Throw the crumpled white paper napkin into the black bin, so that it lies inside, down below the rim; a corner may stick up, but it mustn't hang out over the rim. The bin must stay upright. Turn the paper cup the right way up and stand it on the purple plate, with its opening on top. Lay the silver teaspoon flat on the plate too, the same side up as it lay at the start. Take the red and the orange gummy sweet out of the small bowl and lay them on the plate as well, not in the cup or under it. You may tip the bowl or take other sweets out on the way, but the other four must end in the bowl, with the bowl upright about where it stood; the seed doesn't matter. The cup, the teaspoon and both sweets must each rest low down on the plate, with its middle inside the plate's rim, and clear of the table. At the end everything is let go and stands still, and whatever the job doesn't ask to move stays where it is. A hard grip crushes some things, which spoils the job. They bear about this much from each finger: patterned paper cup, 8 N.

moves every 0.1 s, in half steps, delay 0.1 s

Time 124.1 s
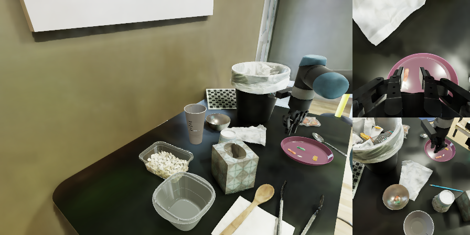C528 R621624433498600503583500555029

R562514468494468495500
R534506481496484498500
R517502490498492500500
R509502495
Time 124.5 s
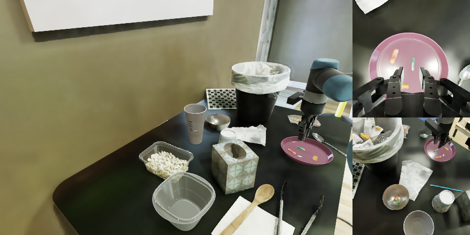C528 R628626429500600500576500565029

R504500496
hold
hold
hold
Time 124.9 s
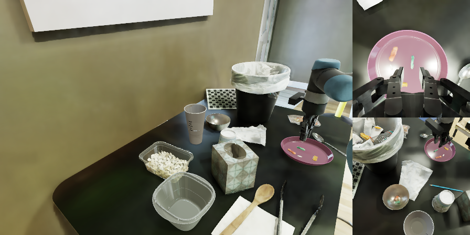C528 R629626429500600500575500566029

hold
hold
R500524502500502500489
R500546504500502500489
R502566504500504500489
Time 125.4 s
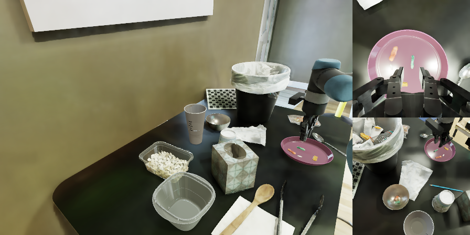C528 R629626429500600500575500566029

R502578504
R502572502
R500562500
R500550500
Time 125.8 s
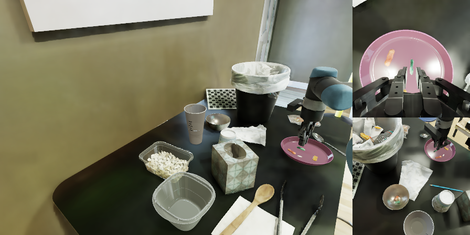C528 R629635429500600500576500565017

R500540500
R500528500
R500518500
R500512500500500500482
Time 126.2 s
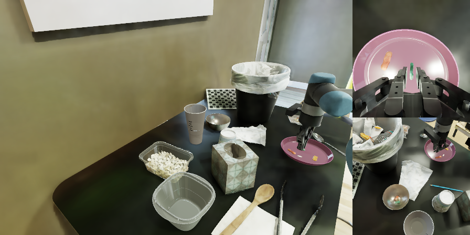C528 R629639429500600500576500565017

R500508500500500500482
R500506498500500500482
R500506498
R500506498500500500494
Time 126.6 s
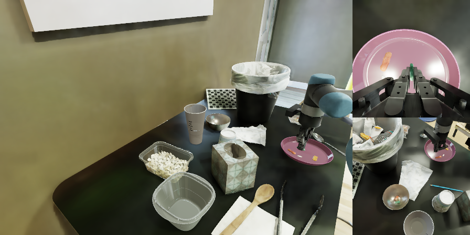C528 R629639429500600500576500565006

R500504498500500500495
R500504498500500500495
R500502498500500500495
hold
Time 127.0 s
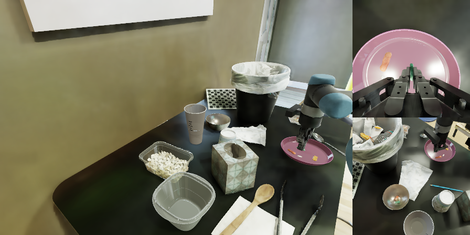C528 R629640429500600500576500565005

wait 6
R498474500
R496446502
R477412512500504502495
R460386522502508502495
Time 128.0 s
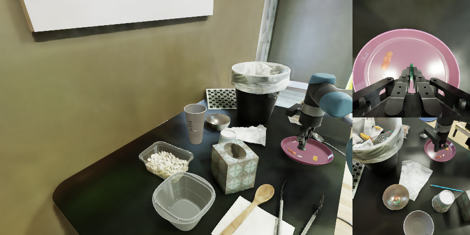C528 R629638429500600500576500564005

R405388547508518505495
R356400568513528509495
R312414585519538512495
R285424597521544514495
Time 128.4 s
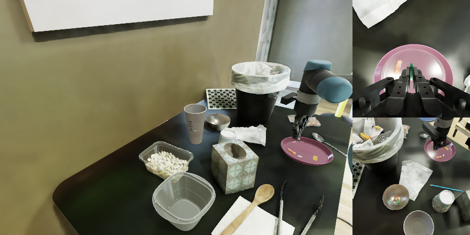C528 R620626433498600502581500559005

R268430603523548514495
R260436604522548516495
R262448610521544514495
R265458615519540514495
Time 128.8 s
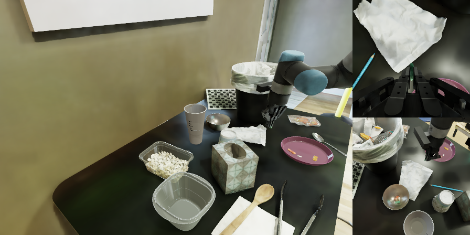C528 R594618445494599512590500543005

R278478624515530512495
R290494629511520507495
R312518628506512505495
R331538623504506502495
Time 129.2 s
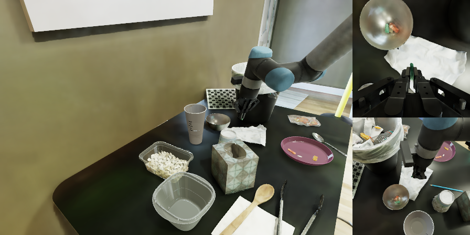C528 R568615460491598519595503530005

R371570601
R403594579
R436602556
R460602538
